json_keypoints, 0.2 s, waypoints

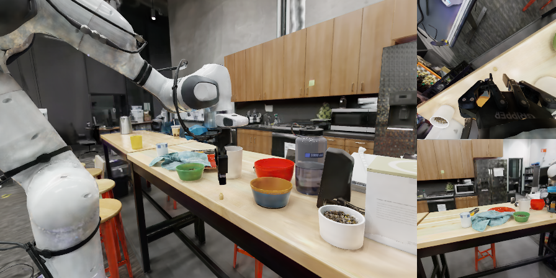R 356 -185 66, -2 -1 -100, 83 56 -2, 35. Camera -179 -478 294, 84 52 -16, 52 -85 -6
{"arm": {"points": [358.5, -183.9, 186.3, 333.8, -200.5, 66.9, 379.1, -169.7, 65.8]}}

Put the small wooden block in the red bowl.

{"arm": {"points": [352.9, -183.1, 183.7, 329.8, -197.7, 63.7, 375.5, -167.8, 63.7]}}
